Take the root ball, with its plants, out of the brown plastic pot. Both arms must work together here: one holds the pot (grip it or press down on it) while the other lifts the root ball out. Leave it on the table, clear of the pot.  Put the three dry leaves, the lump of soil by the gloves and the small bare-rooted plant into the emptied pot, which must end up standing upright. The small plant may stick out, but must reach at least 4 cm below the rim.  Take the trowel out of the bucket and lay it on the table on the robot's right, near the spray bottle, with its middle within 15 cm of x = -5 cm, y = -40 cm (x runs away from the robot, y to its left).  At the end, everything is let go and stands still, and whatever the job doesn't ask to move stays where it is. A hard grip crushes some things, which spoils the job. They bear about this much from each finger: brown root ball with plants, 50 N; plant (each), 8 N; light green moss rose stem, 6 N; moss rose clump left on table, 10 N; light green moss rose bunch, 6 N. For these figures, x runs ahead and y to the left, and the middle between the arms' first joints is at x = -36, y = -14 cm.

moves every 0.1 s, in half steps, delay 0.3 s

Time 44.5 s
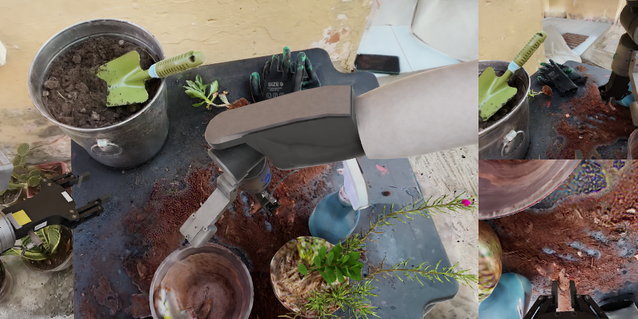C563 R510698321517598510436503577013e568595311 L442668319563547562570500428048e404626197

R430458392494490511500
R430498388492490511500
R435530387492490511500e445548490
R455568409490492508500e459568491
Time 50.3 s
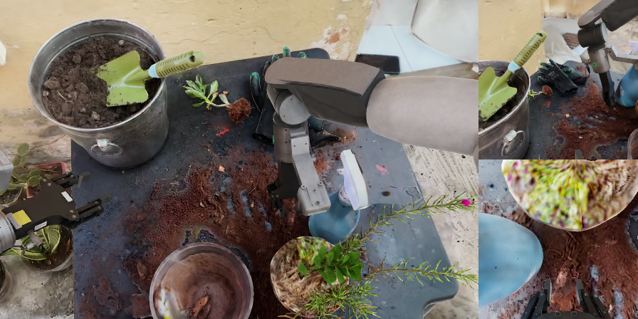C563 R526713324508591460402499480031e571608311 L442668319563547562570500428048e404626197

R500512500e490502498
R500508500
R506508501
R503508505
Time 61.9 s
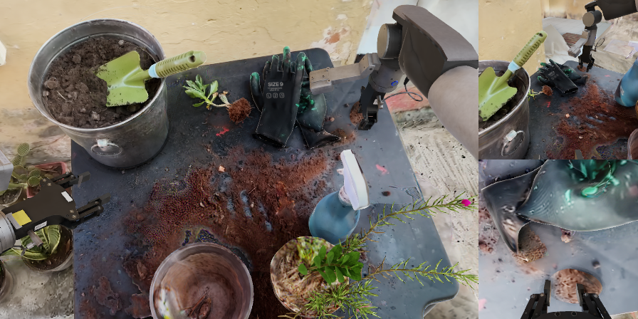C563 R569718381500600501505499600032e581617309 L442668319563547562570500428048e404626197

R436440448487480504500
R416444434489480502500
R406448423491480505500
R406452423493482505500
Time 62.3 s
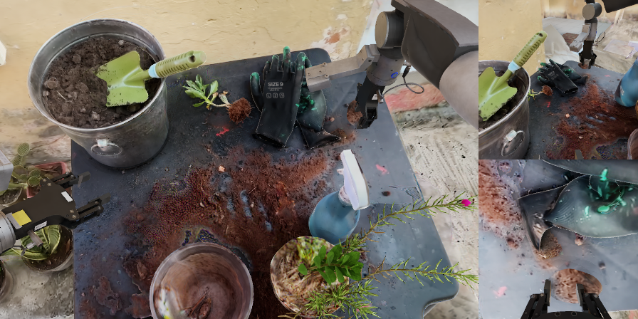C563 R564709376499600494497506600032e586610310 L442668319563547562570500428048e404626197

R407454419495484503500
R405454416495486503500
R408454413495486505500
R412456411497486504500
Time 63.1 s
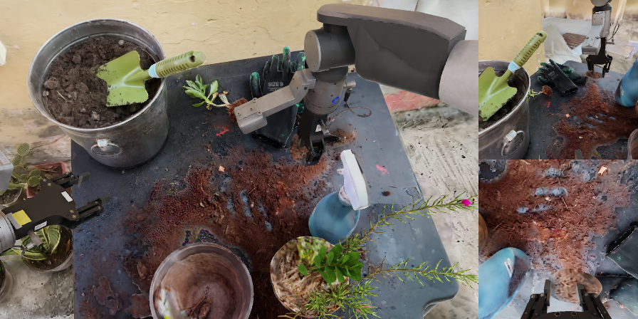C563 R529692343498599485478514596032e590595310 L442668319563547562570500428048e404626197

R421468395499488504500
R421470393499488504500
R424476389497486504500
R424484387497484504500
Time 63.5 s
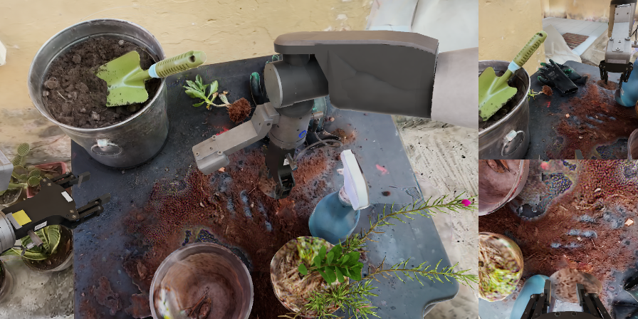C563 R514685323497599486471513595032e587592310 L442668319563547562570500428048e404626197

R425492385497484504500
R425498381495484505500
R433518387493482505500
R437534396493482505500
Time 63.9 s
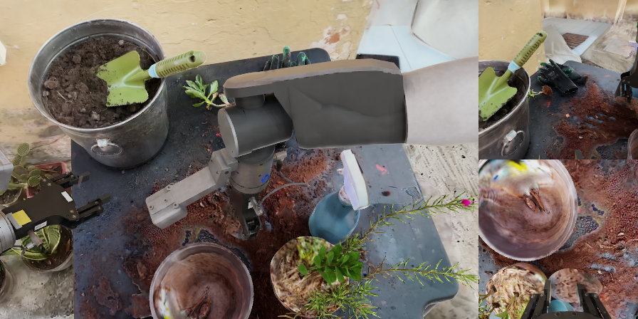C563 R497680300497599485462512592032e576595311 L442668319563547562570500428048e404626197

R455568421493484503500e441542492
R471594444493486503500e451542489
R492610474496490499500
R499608484496494499500
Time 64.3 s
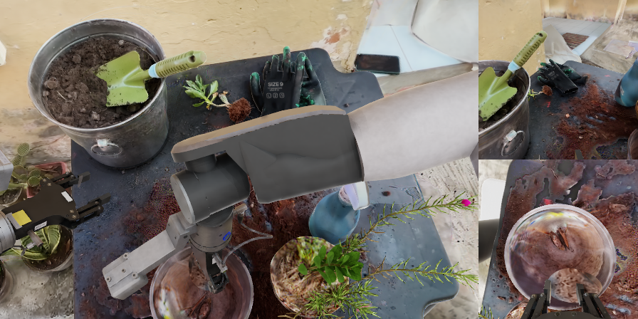C563 R484687281494598481451514586032e565604311 L442668319563547562570500428048e404626197

R501580492
R504552490
R499522494500500500515
R501508496500500500515
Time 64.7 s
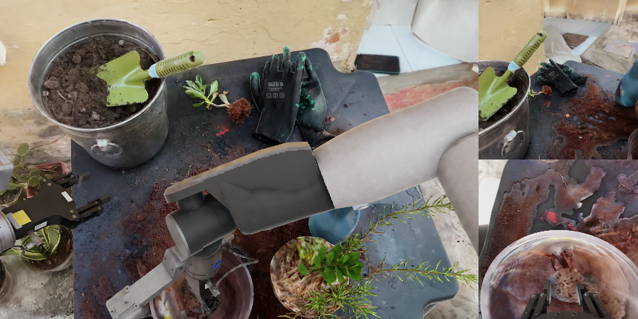C563 R484706278495598480447515584032e559611309 L442668319563547562570500428048e404626197

R499502496500500500511
hold
R499500496
hold
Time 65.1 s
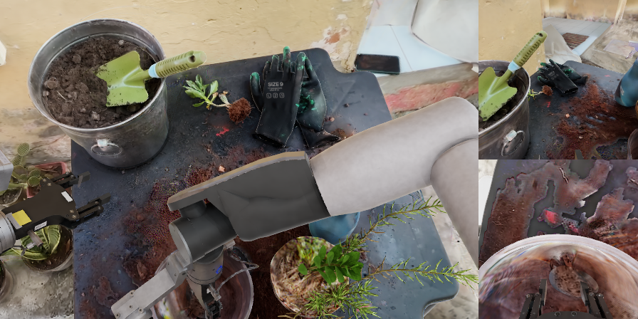C563 R484709278495598480447514584045e559614308 L442668319563547562570500428048e404626197

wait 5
R500486500
R500472500
R500436510502500500500
R500410520506502501500
R493402554515506505500
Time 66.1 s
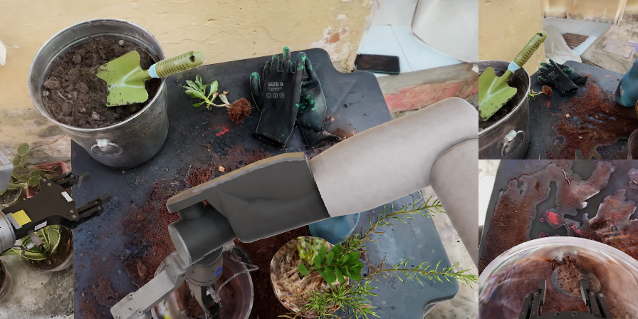C563 R483708277496598480447515584045e559613308 L442668319563547562570500428048e404626197

R490410578523510508500
R486418601525512508509
R481424610523512506509e508416499
R477430620525512506506e497414495
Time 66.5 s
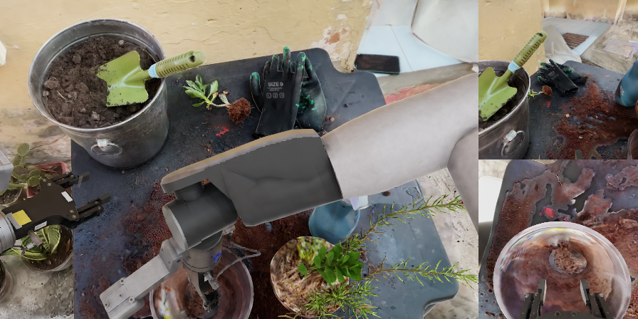C563 R483692283494599486449509586045e561604310 L442668319563547562570500428048e404626197

R476432628528512505500
R476436624528514505500
R474436623528514505500
R475438619528514505500
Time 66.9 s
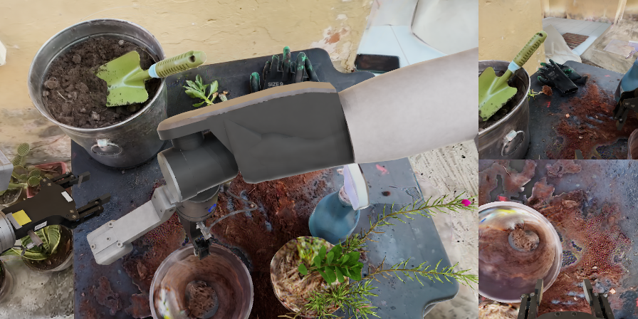C563 R479676307489599505457491590054e563589310 L442668319563547562570500428048e404626197

R475438619525514506500
R477440620523512506500
R479438620522512504500
R479436618522510504500
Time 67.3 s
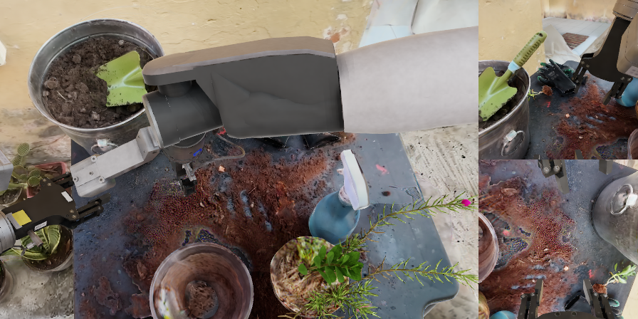C563 R473664331486596524467473590054e559581308 L442668319563547562570500428048e404626197

R479436618519510505500
R486446601517510505500
R491456586519510505500
R499482555513506504500
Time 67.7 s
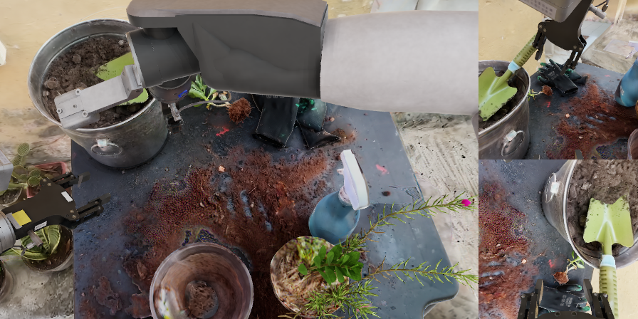C563 R469652354485591538474459588054e554577306 L442668319563547562570500428048e404626197

R504502533508504503500
R506510513
R505504507
R503500505
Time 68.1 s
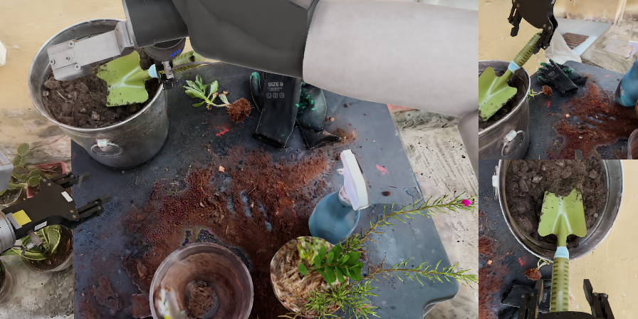C563 R467647365484587547479451584054e551577304 L442668319563547562570500428048e404626197

R503500505
R503500505
R502498502
hold
hold
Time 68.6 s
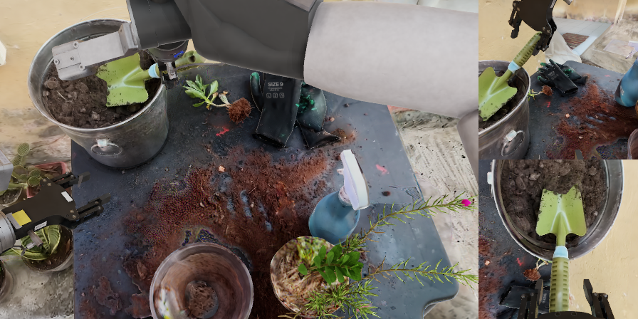C563 R468648366484587547480450584054e552578305 L442668319563547562570500428048e404626197

R505506505500504498500
R509512508502508498500
R512526512502510498500
R514536513500508500500
R512532512
R510526510
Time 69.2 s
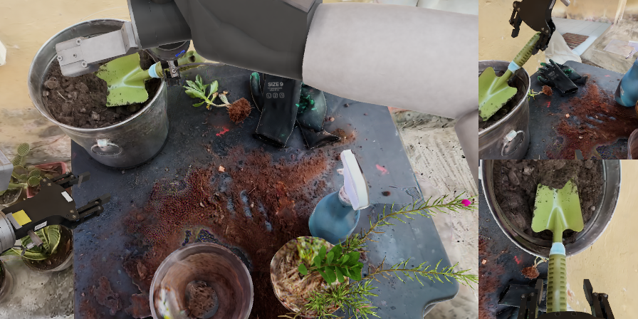C563 R470649369486586549483449584054e551579305 L442668319563547562570500428048e404626197

R505512505498500500460
R504506501498500500460
R502502500500500500460
R500500500500500500473
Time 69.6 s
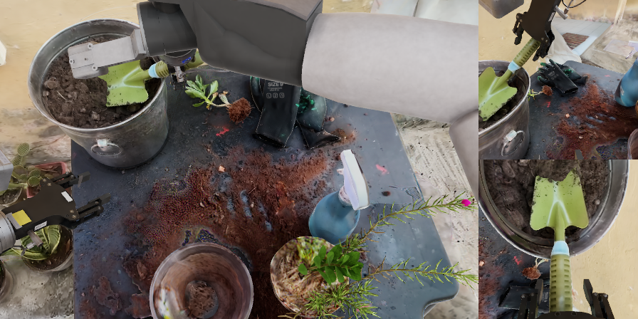C563 R472655371487586549485449585042e552582306 L442668319563547562570500428048e404626197

R500500500500500500473
R500500500500500500473
hold
hold
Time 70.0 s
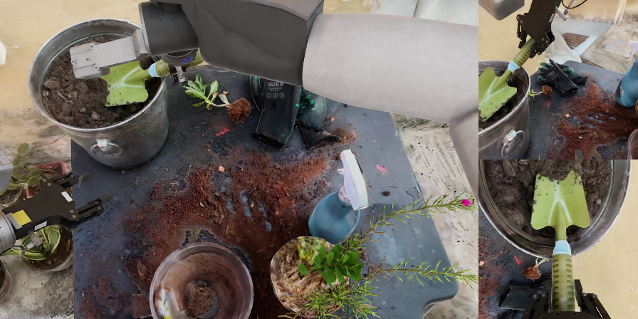C563 R472655371487586549485449585028e552582306 L442668319563547562570500428048e404626197

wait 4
R500486500
R502474500
R514446500497504506490
R525426498494506513490
R554432493486510524490
R580452486479514529490
R609468481474518532490
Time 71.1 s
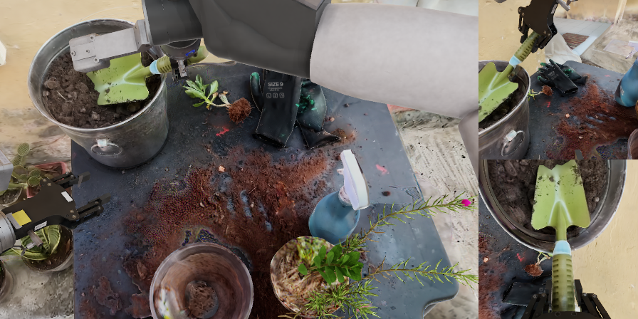C563 R474650370486587547487452587028e556580306 L442668319563547562570500428048e404626197

R616472474474516534490
R623484473476516532490
R623496471476514530490
R621510469474514530490
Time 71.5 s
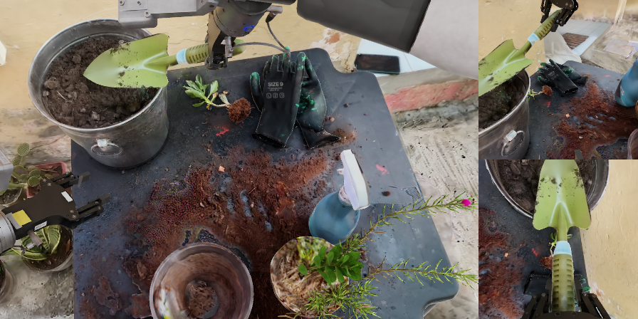C563 R493640365470590533507468594028e584579307 L442668319563547562570500428048e404626197

R621520470476514532490
R619534470477512528490
R619542470477512526490
R613548467478512521490
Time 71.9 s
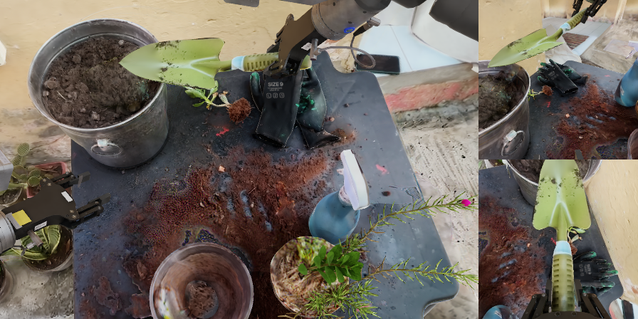C563 R517642359454586521521488597028e612587299 L442668319563547562570500428048e404626197

R616556464479510517490
R609558460481506513490
R609562460482506509490
R603566457481504507490
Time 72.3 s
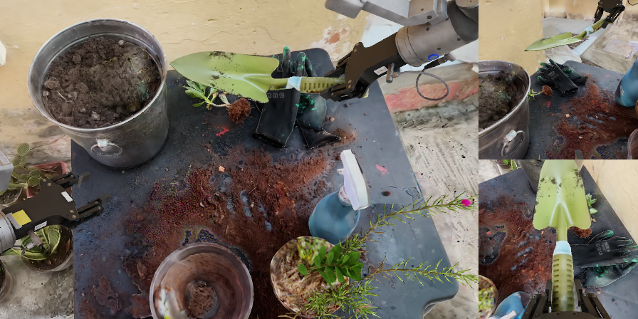C563 R537650353443581513527504596028e629594286 L442668319563547562570500428048e404626197

R601572459481504505490
R594582462482504501490
R588588463482502499490
R571602468480500499490
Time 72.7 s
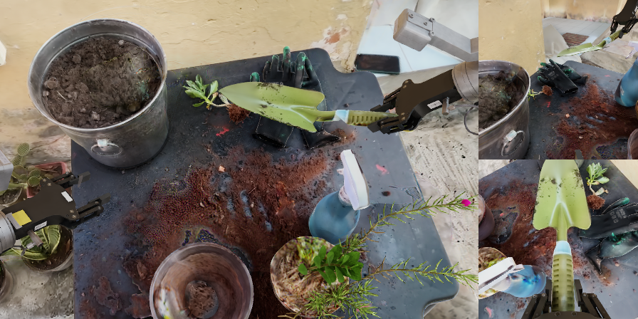C563 R558662345438578504529518594028e638598274 L442668319563547562570500428048e404626197

R559612474480500497490
R540620479483498495490e479530537
R525622482483498495490e472542546
R511610484486498498490
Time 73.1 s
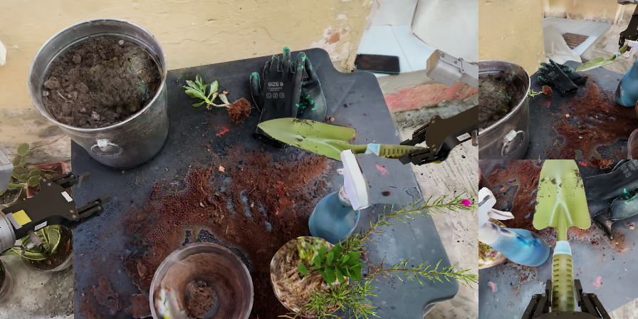C563 R574681339438578495530529591028e639600271 L442668319563547562570500428048e404626197

R504592487490498498490
R499560496
R498540498
R496518499498500500531
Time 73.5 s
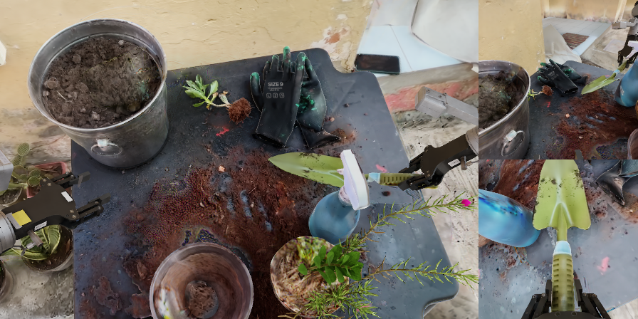C563 R579703336441579487529537588028e635606279 L442668319563547562570500428048e404626197

R498508498498500500531
R500504498498500500526
R500502498500500500508
hold
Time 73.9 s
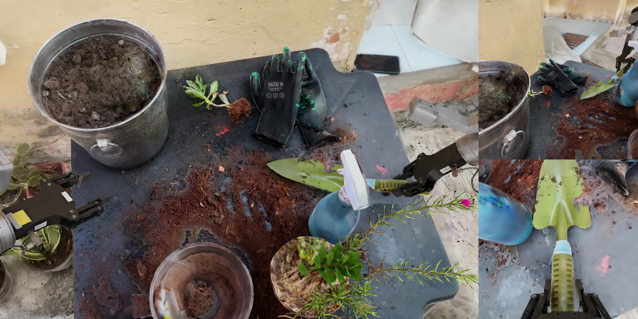C563 R579709336441579486529538588040e632609282 L442668319563547562570500428048e404626197

hold
hold
hold
hold
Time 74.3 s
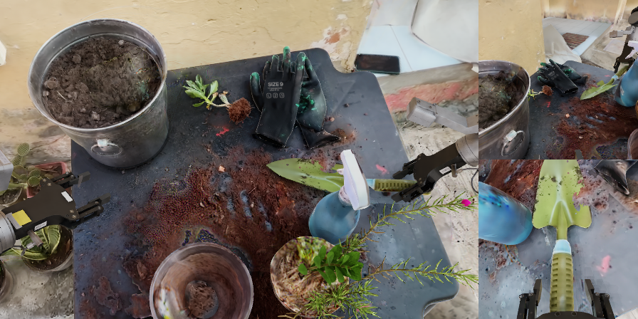C563 R579710336441579485529538588057e632609282 L442668319563547562570500428048e404626197

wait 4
R504486503
R505470505
R500450522502500498500
R491438537506500499500
R461460560512502500500
R438488574516502499500
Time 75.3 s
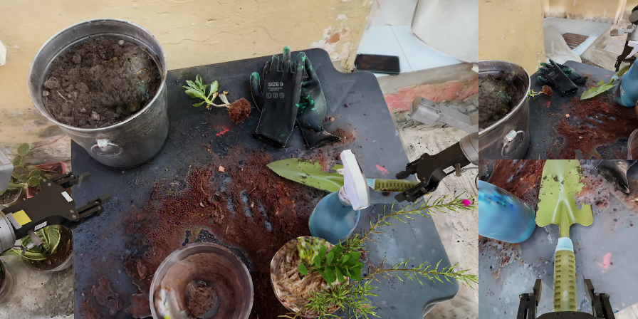C563 R580707336441580485530539587057e632608282 L442668319563547562570500428048e404626197

R401498568519502497475
R380494560521502496475
R366486546521498494483
R364482543519498493500e460524534
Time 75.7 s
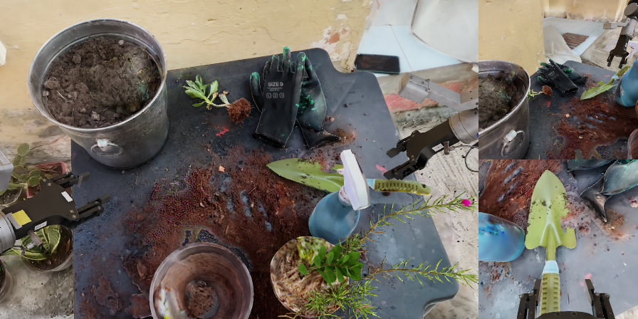C563 R572702347443582493532530590053e630608285 L442668319563547562570500428048e404626197

R364482545519498493500e448532542
R366492547517500493500
R367500550516498493500
R368498556516498493500
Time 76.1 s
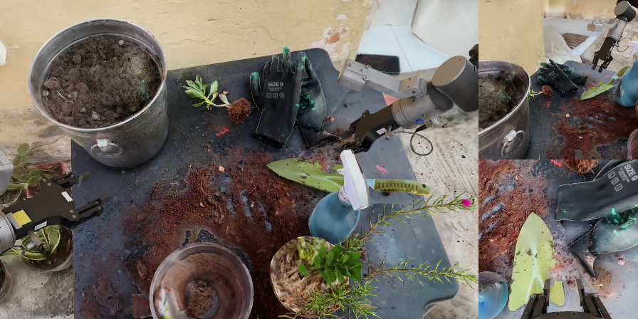C563 R545700359449586508536513593033e620611294 L442668319563547562570500428048e404626197

R371494563516500493500
R371490563516500493500
R373490565516500493500e372524532
R373488565517500493500e362520522
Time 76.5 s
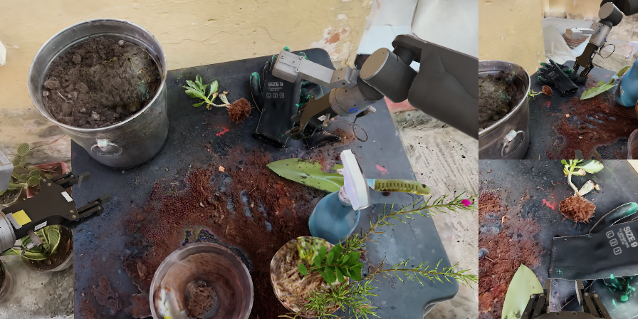C563 R524701368454587516536502593033e605616302 L442668319563547562570500428048e404626197

R386494549516500493500
R406496540518498491500
R442502528516500493500
R471512515509500495500
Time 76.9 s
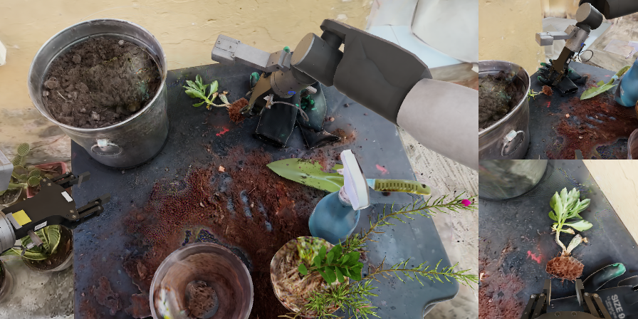C563 R500700381460588526536489593033e582620308 L442668319563547562570500428048e404626197

R493512507
R500506500
hold
hold
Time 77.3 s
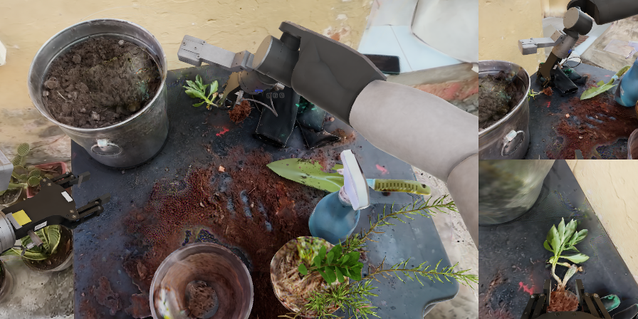C563 R490701386463587534535479591033e568620308 L442668319563547562570500428048e404626197

hold
hold
R502514502500496498500
R503528505500494498500
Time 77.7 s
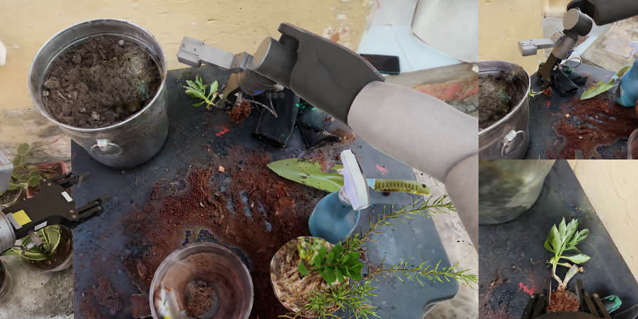C563 R490702386463587534535479591033e567621308 L442668319563547562570500428048e404626197

R503544505500494500500
R501550504500494500500
R500546502
R496538501
R494520501500500500495
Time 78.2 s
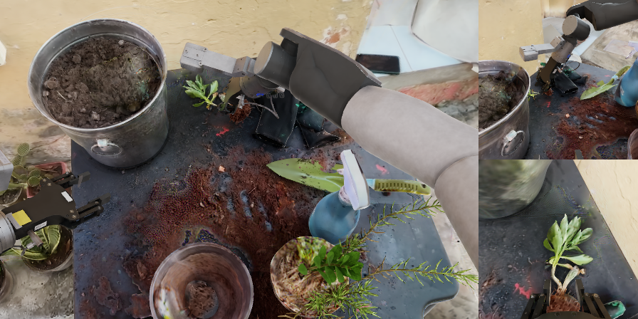C563 R490707387462586533531479593033e563622306 L442668319563547562570500428048e404626197

R498508498500500498495
R498500500500500500495
R500498500500500500495
R500498502500500500495
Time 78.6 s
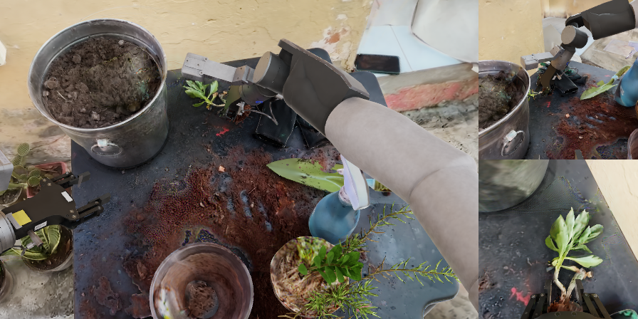C563 R490714388462587532530479593030e556625304 L442668319563547562570500428048e404626197

hold
hold
hold
hold
